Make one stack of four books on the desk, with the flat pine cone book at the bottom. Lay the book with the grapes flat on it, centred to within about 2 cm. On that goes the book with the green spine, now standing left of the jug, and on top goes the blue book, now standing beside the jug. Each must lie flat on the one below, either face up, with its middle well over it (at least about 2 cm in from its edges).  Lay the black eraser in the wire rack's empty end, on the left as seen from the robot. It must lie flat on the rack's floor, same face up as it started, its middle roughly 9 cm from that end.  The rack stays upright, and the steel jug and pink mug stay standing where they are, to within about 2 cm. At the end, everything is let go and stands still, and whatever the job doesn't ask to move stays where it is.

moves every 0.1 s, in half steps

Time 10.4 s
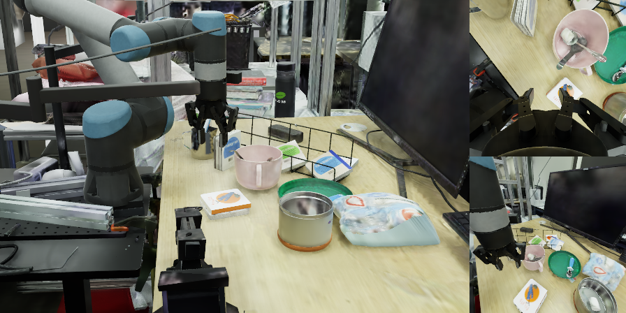C521 R479607554500600500590500457049

R529488543
R539484565500504500500
R548482588
R555480611500506500500
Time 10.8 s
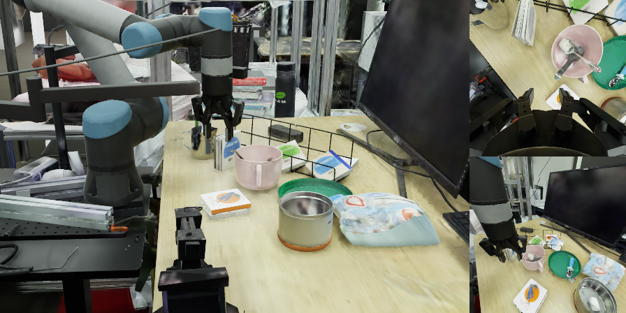C521 R484605561500600500590500456049

R556480637500506500500
R555482662500508500500
R548486687500508500500
R537492710500508500500
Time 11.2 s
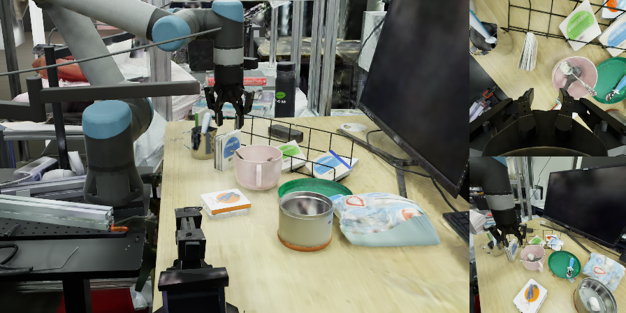C521 R490603576500600500588500453049

R519498730500508500500
R499504746500508500500
R476510756500508500500
R453516757500508500500
